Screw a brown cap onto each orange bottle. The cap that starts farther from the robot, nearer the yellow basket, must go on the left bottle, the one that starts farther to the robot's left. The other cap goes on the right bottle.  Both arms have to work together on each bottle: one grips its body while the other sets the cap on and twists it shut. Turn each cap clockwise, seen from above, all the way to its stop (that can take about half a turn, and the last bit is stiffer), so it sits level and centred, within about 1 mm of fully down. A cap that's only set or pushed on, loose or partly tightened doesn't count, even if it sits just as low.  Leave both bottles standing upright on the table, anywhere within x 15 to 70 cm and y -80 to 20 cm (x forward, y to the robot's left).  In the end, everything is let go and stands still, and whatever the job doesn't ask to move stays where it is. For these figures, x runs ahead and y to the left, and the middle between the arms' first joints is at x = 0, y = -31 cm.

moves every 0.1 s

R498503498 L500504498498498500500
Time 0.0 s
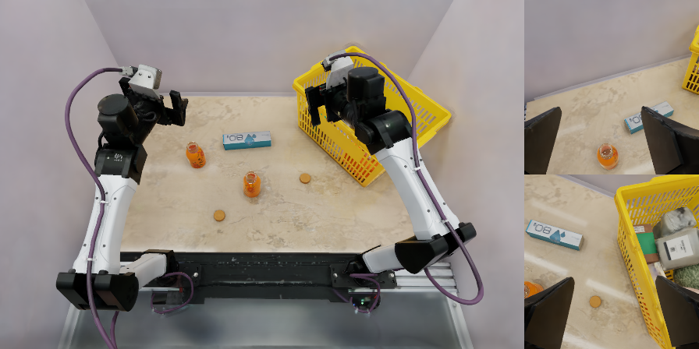C562 R540646386472542587592487536086 L438639387527507596596507472087

R496506496500500501500 L501507497497496500500
R493513491501500502500 L501515493493492501500
R490513487504500503500 L502521490490488501500
R485510482507500505500 L500529485486483502495
R483504482510501507500 L497533482484479501495
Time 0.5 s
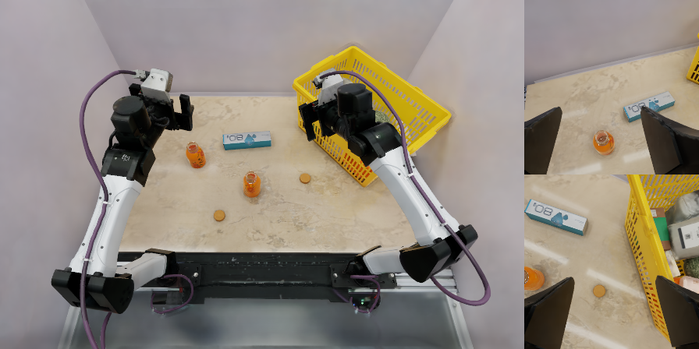C562 R537658381471547583591486539086 L442645384519518596598507479084

R482504484511503508500 L494536480483476501494
R482506486511504509500 L491537479482474500500
R482508487511504509500 L489537479482473499500
R483508487511505509500 L488538480482472498500
R484507487511505509500 L489537481482472497500
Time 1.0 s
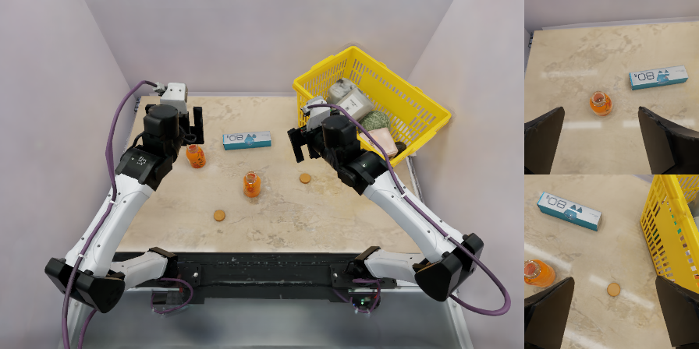C562 R530669372468542585590486541086 L444660377496540592600507501080

R484505486511505510500 L491535481482473496500
R485505485511505510500 L492534479483473495495
R486505484511505510500 L493533477484473495495
R486505482510505511500 L493535475484473494500
R487505481510505511500 L494536474484473494500
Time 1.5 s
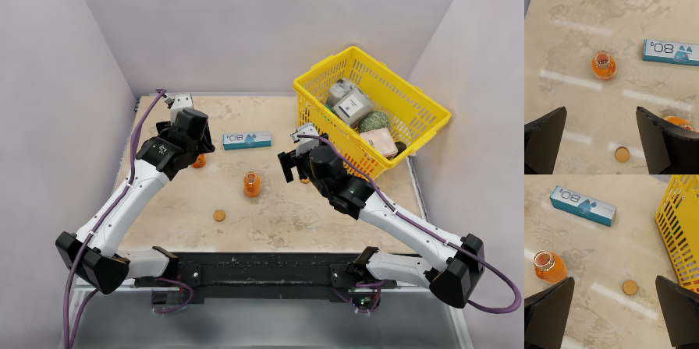C562 R523679363466536587590486541086 L445673371477560577596505526076

R487505481510505511500 L494536474484473493500
R487505480510506511500 L495536474485473492500
R487505480509506511500 L495535473485474492500
R488506480509506512500 L496534473485474491500
R489506481509506512500 L499534473486475490500
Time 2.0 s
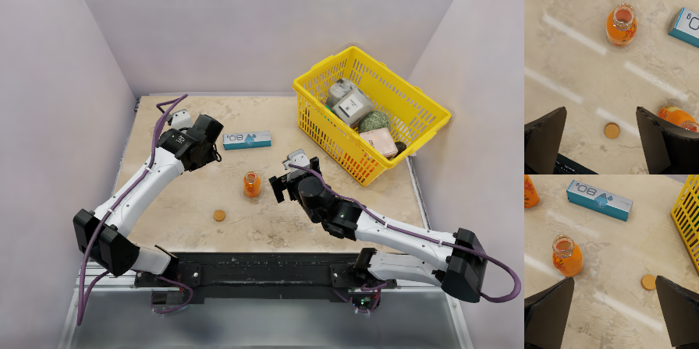C562 R517688353463529588590486542086 L445688363464576555586504551076

R490507480508506512500 L502535472486475488500
R489507481508506512500 L505536472486476487500
R488508482508507512500 L505539470485476486500
R487514486507508511500 L506542469483476486500
R486518489506508511500 L507542470483476486500
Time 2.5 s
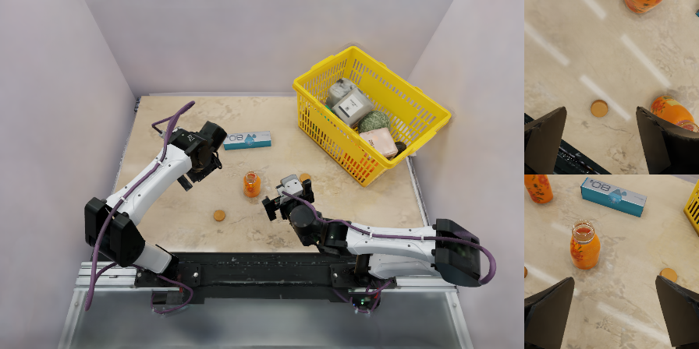C562 R511698344462521590590487541086 L448700356466588535570499571076

R485518494506508512500 L509539471484476485500
R484518497506508513500 L510538471485476485500
R482517498506508514500 L512537472486476484500
R481517498507508514500 L514537474488476483500
R482514498507507514500 L514535477489477483500
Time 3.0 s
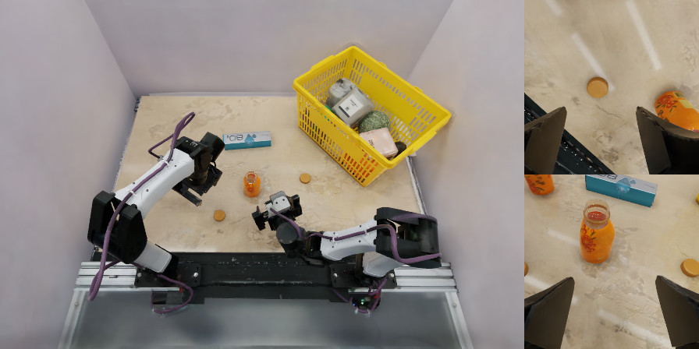C562 R504712342465515593592487537086 L452713347477596513550500587076

R485510498506507513500 L513531480491479484500
R489504499505506513500 L512524484493481486500
R490499499505506512500 L511518487495484488500
R491498499504505510500 L509513489496487489500
R491498499504504508500 L507510490497489491500
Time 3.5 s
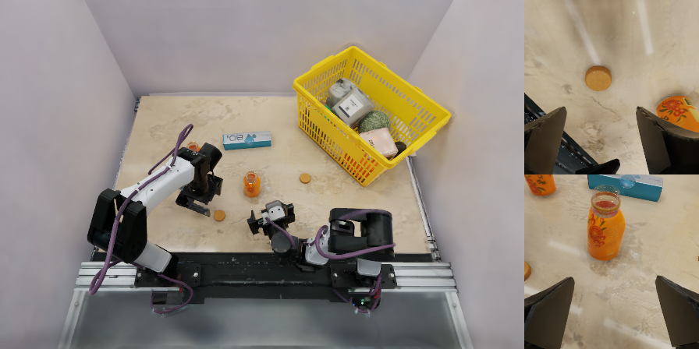C562 R501719341468510594594491533086 L456722343490599503533500594076

R490496499503504508500 L504507490497490492500
R490495499503503508500 L503505490498491493500
R489495499503503507500 L502505490497492494500
R489496499502503507500 L502506490497492495500
R489497499502503506500 L502506490497493495500
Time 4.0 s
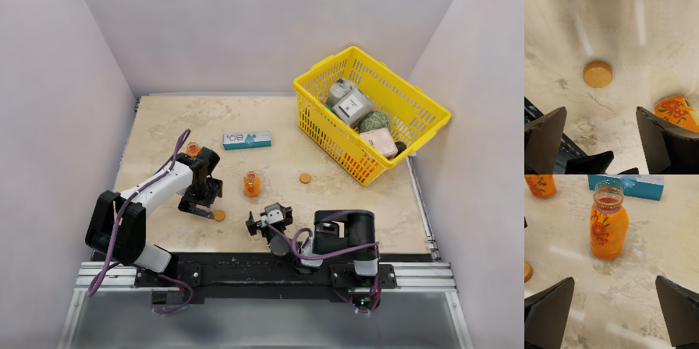C562 R499721341469507595595494531086 L458725342497600502526499597076

R491495499502502506500 L500504491497494496500
R493494499502502505500 L499501492497496497500
R494493499501502504500 L498498494498497498500
R494493499501502504500 L497498493498497499500
R494493499501502503500 L496498493498497500500
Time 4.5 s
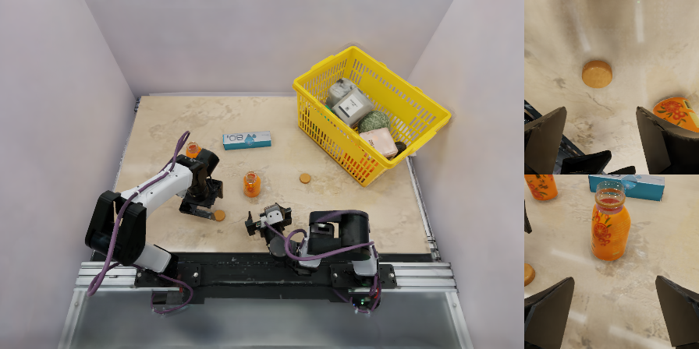C562 R498721341470505595595495530086 L459726342499600502524498597076

R494493499501501503500 L496499492498497500500
R495495499501501503500 L496499493498498500500
R498498500 L497500494
L498501496
L498501496
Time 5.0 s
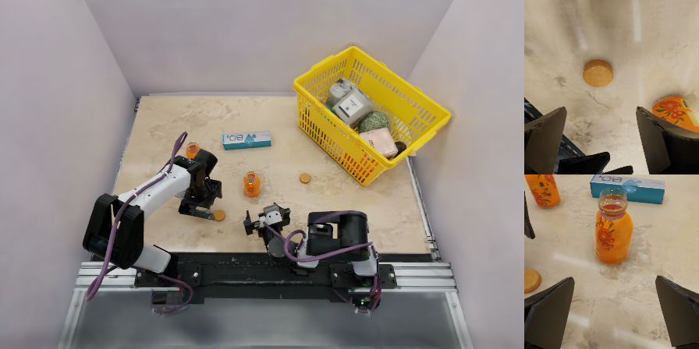C562 R497720341471503596596498529086 L459726341500600502522498598076

L498501496
L499501497
hold
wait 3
R497503507 L500506500
R494505513 L501511500
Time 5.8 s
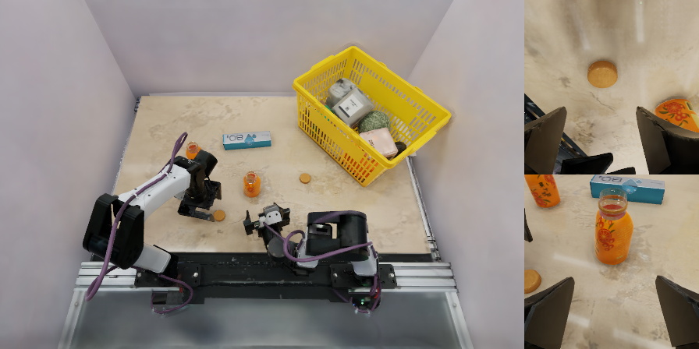C562 R497720341471503596596498529086 L458726340499600500521500598076

R490510527 L501518500
R488512537 L503522503
R490509533 L504519506
R487508532500497500500 L505519507
R486505529500495501500 L505516508
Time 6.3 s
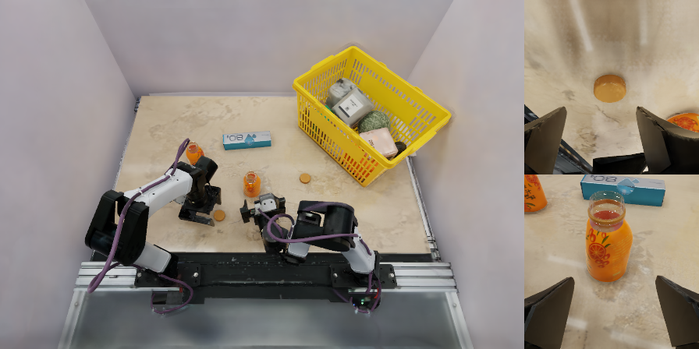C562 R494725353474504596596497526086 L457732338499600499521501598076

R486504525500495501500 L505514507
R490504525500496500500 L504513507
R491503521499497500500 L505512507
R492502516499497499500 L504510506
R493502514499497499500 L504511505
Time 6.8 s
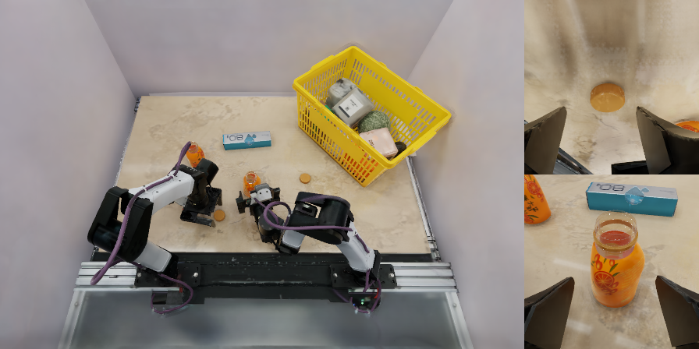C562 R490725361472503596596499528086 L458736339499600500521501598076

R496504513499498498500 L504510505
R497505513499498498500 L503510505
R497505513499498497500 L503510504
R497505512499498497500 L503510504
R497505511499498497500 L503509504
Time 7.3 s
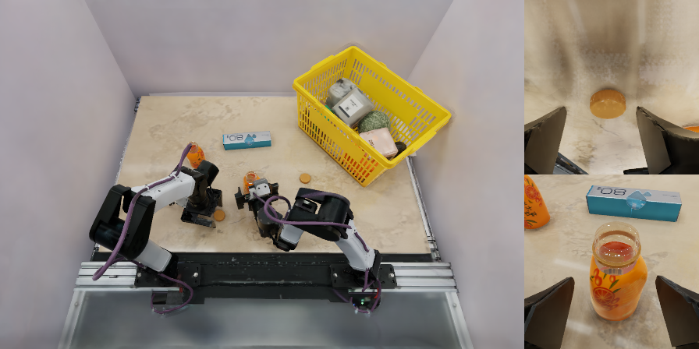C562 R489725365471503596596500529086 L458738339499600500521501598076

R498505509499498498500 L503508504
R499505508499499498500 L503507504
R499505508 L503507504
R499504507 L503506504
R500504505 L503506504
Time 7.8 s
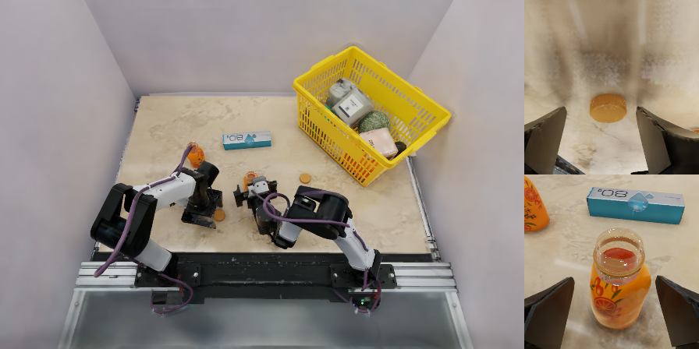C562 R488725367471503596596500529086 L458739339499600499521501598076

R501504504498499497500 L503505503
R501504503498499497500 L503504503
R501503503 L503504503
R501501503 L503504503
R500499503 L502504502
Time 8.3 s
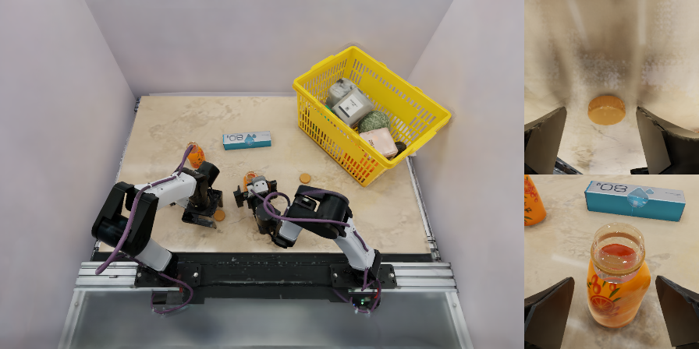C562 R488727367471505595596497529086 L458740339499600499521501598076

R500497502 L502502502
R499496501 L501500502
R499495500
R499494500
R499494500
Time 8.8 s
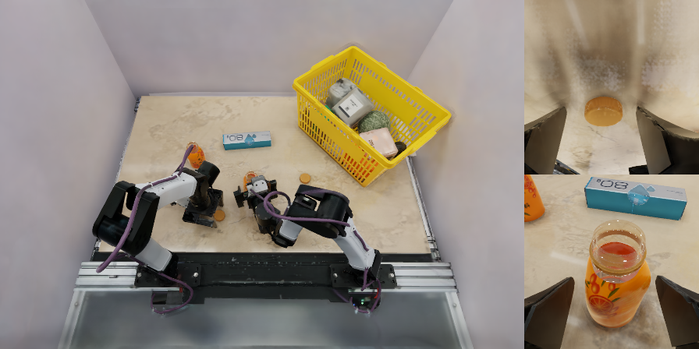C562 R488728368470506595595496530086 L458741340499600500521500598076

R499494500
R499494500
R499496500
hold
hold
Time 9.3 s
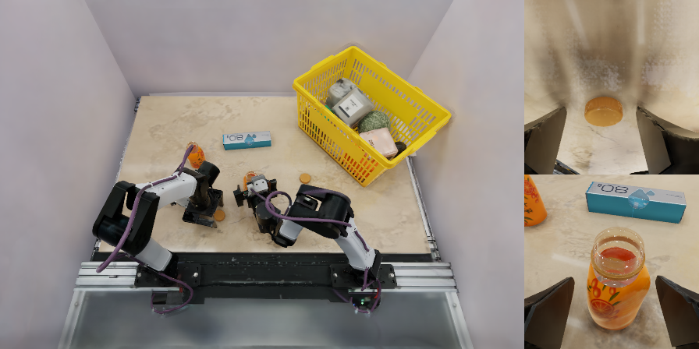C562 R488726368470505595595497530086 L458741340499600500521500598076

R500501500500500501460 L500500500500500500460
R500500500500500501460 L501500501500500500460
R500500500500500501461 L501500501500500500460
R500501500500500501483 L500500501500500500486
R500500500500500501483 L500500501500500500487
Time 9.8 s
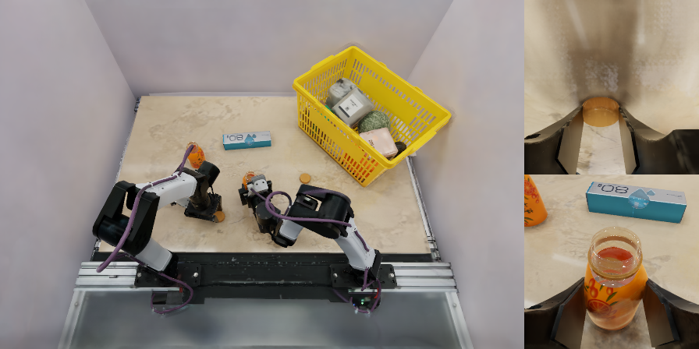C562 R488726368470505595595497530054 L458741340499600500521500598038

R500500500501500501483 L500500501500500500488
L501500501500500500488
L501493501
L501486502
R501503500 L504473509
